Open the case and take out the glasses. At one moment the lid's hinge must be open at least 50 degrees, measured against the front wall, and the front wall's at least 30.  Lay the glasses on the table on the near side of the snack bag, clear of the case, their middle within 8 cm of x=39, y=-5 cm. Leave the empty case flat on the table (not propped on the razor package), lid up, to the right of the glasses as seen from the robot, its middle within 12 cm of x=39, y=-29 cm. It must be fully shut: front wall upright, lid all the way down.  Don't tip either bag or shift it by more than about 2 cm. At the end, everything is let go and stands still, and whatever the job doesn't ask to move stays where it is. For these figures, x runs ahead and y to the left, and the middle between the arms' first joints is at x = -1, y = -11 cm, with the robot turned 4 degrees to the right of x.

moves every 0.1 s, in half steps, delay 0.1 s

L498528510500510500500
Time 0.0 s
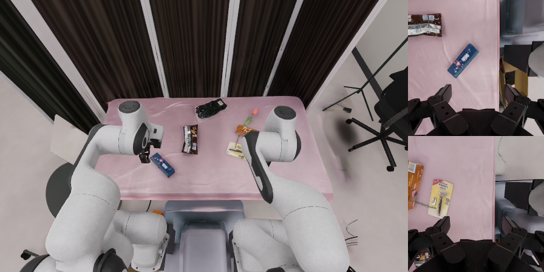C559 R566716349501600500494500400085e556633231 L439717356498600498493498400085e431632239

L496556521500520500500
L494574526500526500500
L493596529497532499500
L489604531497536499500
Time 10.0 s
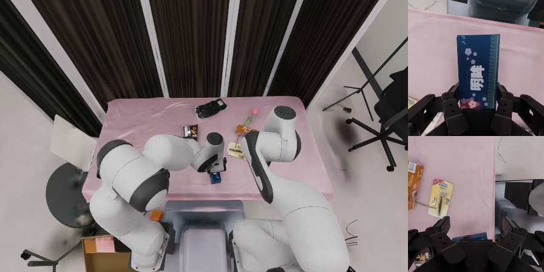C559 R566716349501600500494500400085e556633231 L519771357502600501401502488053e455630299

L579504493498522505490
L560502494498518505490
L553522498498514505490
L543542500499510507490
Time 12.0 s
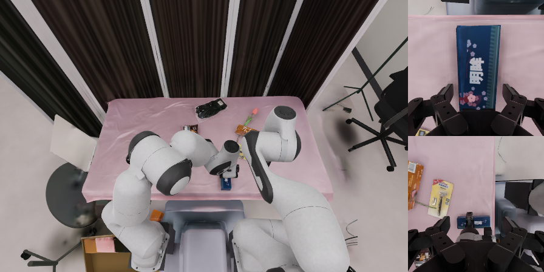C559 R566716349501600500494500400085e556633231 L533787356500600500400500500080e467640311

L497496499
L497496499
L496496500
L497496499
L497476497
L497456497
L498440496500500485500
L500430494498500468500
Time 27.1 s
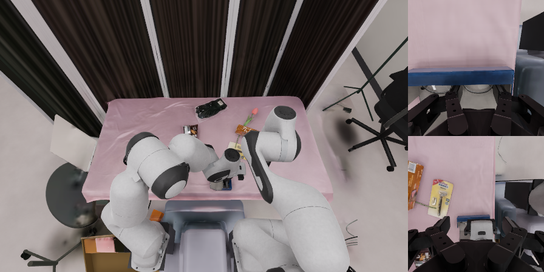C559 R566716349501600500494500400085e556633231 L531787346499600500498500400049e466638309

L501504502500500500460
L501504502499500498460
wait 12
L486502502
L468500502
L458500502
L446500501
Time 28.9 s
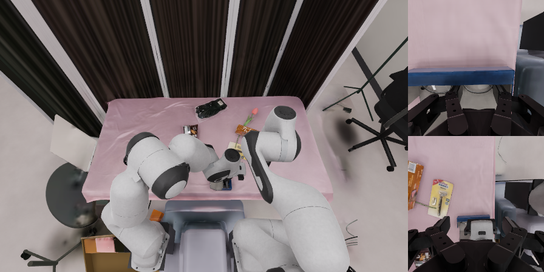C559 R566716349501600500494500400085e556633231 L531787346500600500498500400049e466638309

L445500499
L448498495
L453454491
L458412487
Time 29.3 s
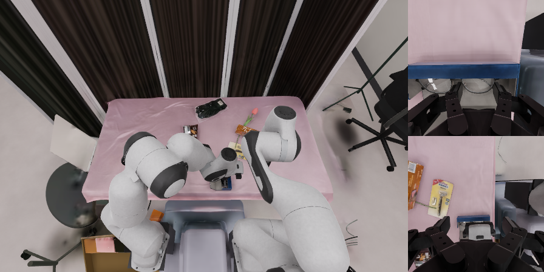C559 R566716349501600500494500400085e556633231 L528787347501600500499500400049e463637307

L462372486
L468344485
L456364483
L440396480
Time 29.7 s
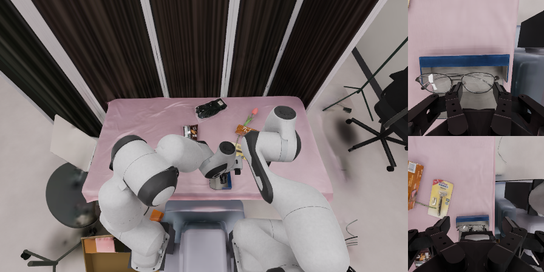C559 R566716349501600500494500400085e556633231 L526772349501600499500499400049e457631300

L410446477
L391482476
L379502479
L402504482
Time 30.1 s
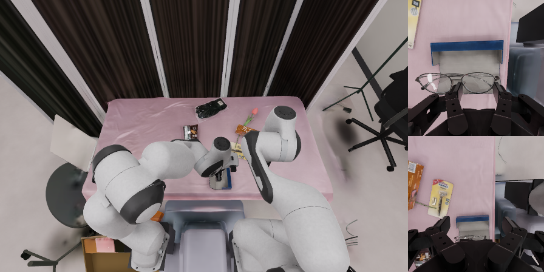C559 R566716349501600500494500400085e556633231 L516767348499600499499499400049e450627291

L408510493
L414514501
L408522508
L424516505
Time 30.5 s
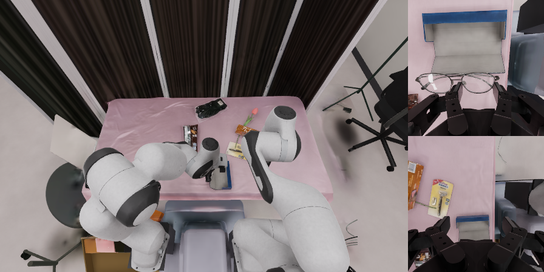C559 R566716349501600500494500400085e556633231 L502771350499600498499498400049e448626290

L424522510503500497490
L425526512
L418534517
L432530513
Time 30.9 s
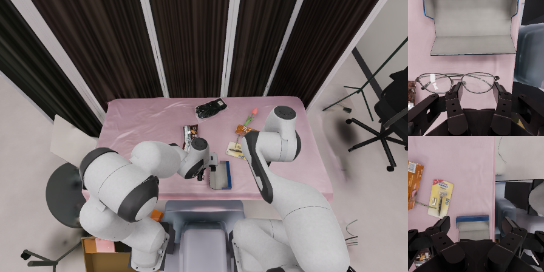C559 R566716349501600500494500400085e556633231 L493775352499600499501499400049e447627292

L433534515
L439534514
L443532513
L448530511
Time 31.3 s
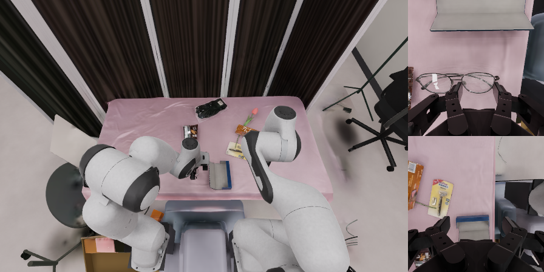C559 R566716349501600500494500400085e556633231 L484780356500600499501499400049e446628297

L456524508
L467516503502504499490
L478516498
L488514496
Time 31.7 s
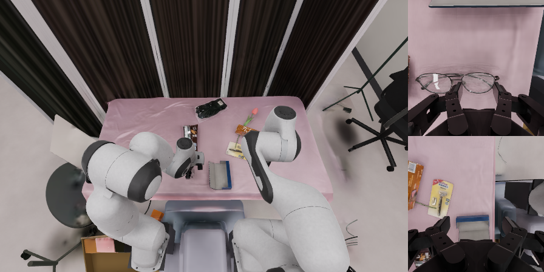C559 R566716349501600500494500400085e556633231 L479784357500600498502498400049e446629301

L491516495
L493518494
L493518494
L494518496
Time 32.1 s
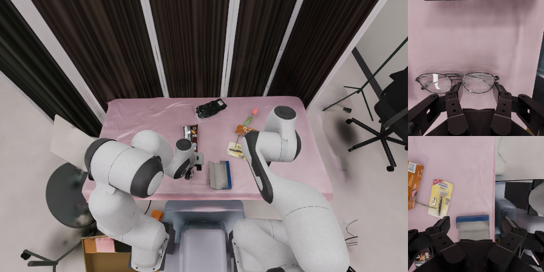C559 R566716349501600500494500400085e556633231 L479786357500600499500499400049e447630304

L496512495
L497506497
hold
L498500494
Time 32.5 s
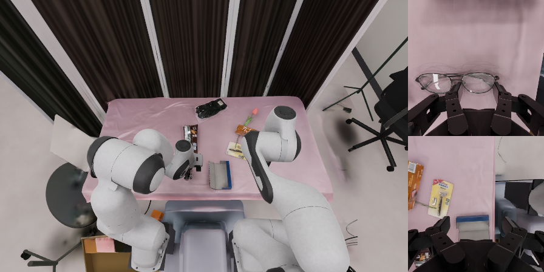C559 R566716349501600500494500400085e556633231 L478788358500600499500499400049e447631306

L498500494
L498500494
L500500494
L500500494
L500500494
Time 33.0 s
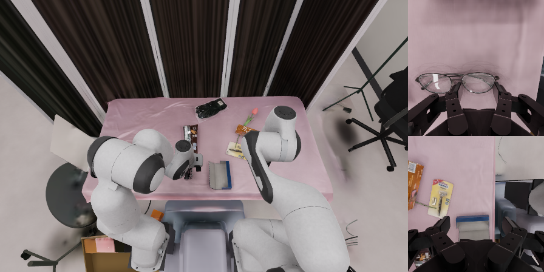C559 R566716349501600500494500400085e556633231 L478788358500600499500499400049e448631306

L498500494
L498500494
L498500494
L498500494
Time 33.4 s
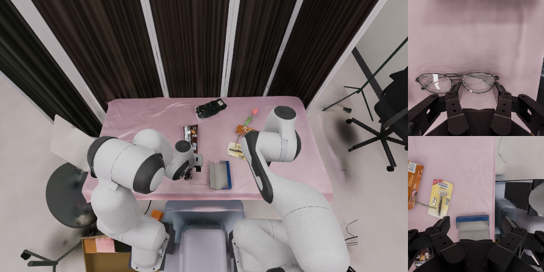C559 R566716349501600500494500400085e556633231 L478788358500600500500500400049e447631306

L498500494
L498500494500500500514
L498500494500500500513
L498500494500500500513
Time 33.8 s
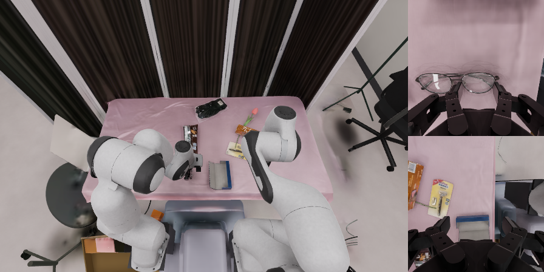C559 R566716349501600500494500400085e556633231 L478788357500600500500500400055e447631306

L500498500500500500507
L505494507
L506492510
L506492508
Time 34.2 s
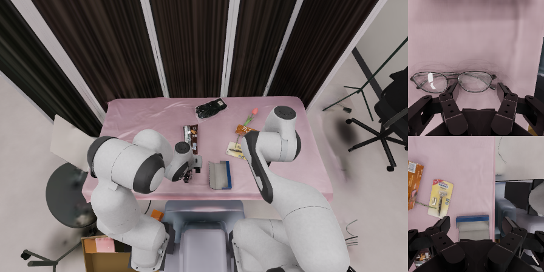C559 R566716349501600500494500400085e556633231 L478789356500600499500499400062e447631306

L506494508
L505494507
L504496505
hold
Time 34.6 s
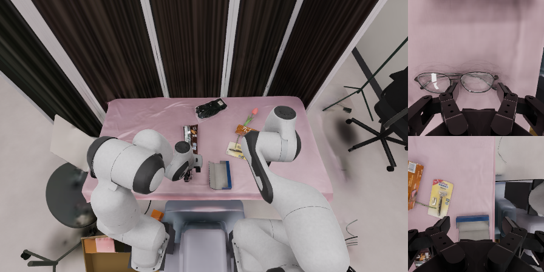C559 R566716349501600500494500400085e556633231 L478788357500600500500500400062e447631305

L497470499
L495442498
L512434488
L531434481
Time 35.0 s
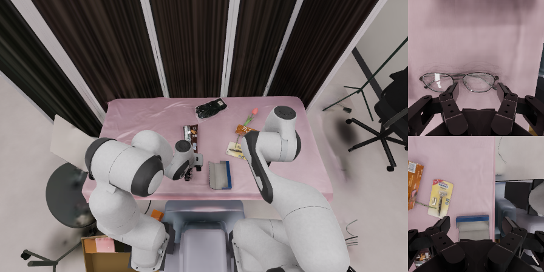C559 R566716349501600500494500400085e556633231 L480784358500600501501501400062e447629302

L552468474
L567502468
L567528468
L573548477494500502500
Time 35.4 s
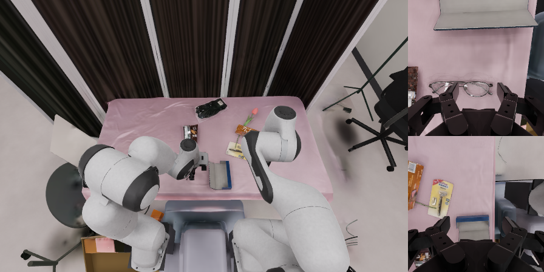C559 R566716349501600500494500400085e556633231 L489779354501600502499502400062e448628297

L576562490
L563558500
L565548506
L568534508
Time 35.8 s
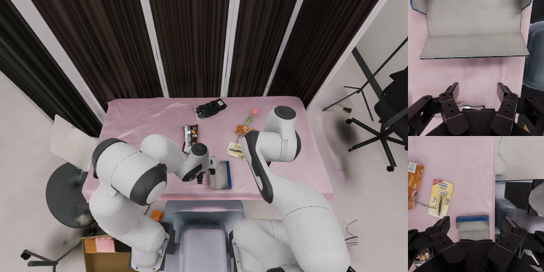C559 R566716349501600500494500400085e556633231 L498784352500600501499501400062e452630302

L569510510
L571492510
L570482506
L568476502
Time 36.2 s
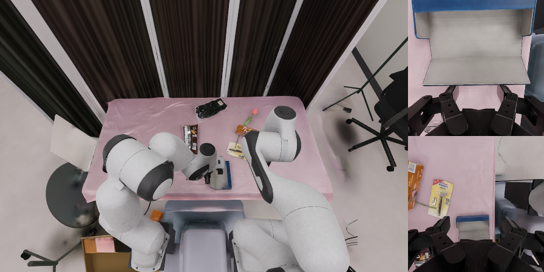C559 R566716349501600500494500400085e556633231 L510783353501600502499502400062e456632304

L569472500
L568470498495500504500
L568478498494500502500
L570486497494498502500
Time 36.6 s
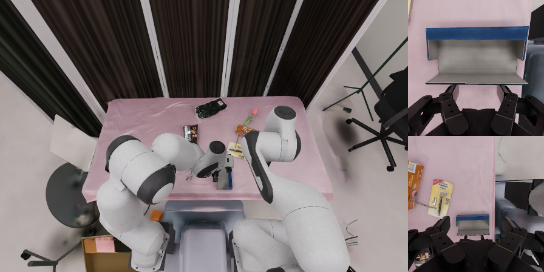C559 R566716349501600500494500400085e556633231 L520778354501600502498503400062e457632303

L550496496494498502500
L548512495493498503500
L542522496493498503500
L542528496493498503500
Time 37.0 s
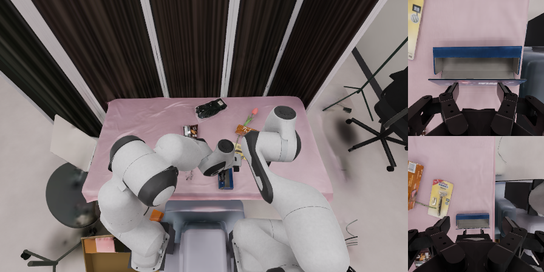C559 R566716349501600500494500400085e556633231 L527776353501600503499503400062e459633303

L532528498493498505500
L527528497493500505500
L523524499495500504500
L520522502
